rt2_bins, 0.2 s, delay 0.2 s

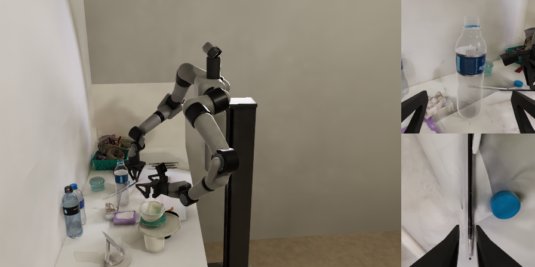R 400 -192 30, 0 0 -100, 80 -60 0, 17. L 344 97 154, 81 -58 3, -58 -81 0, 89. Base. Camera 286 1640 935, -11 -93 -34, -99 12 0

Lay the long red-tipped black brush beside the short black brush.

0 128 124 125 126 128 129 204 128 128 128 128 128 128 0 128 128 128
